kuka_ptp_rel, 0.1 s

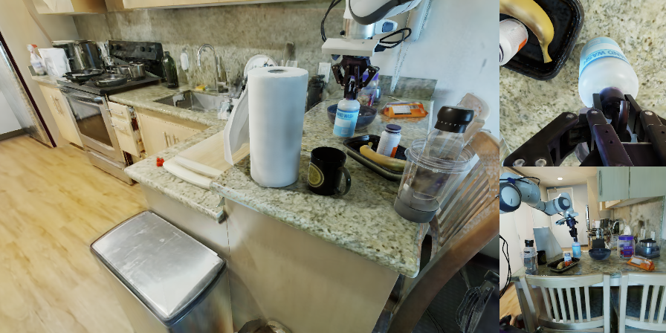R joints -7 24 0 -78 -10 106 73, 691 -130 172, 3 -17 -98, 98 18 0, 27. Camera 266 594 381, 69 -51 -52, -60 -80 -2

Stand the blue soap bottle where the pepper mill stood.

PTP_REL {A1 0.03, A2 0.02, A3 0.01, A4 0.03, A5 -0.06, A6 -0.02, A7 0.02}
GRIP(0.0)
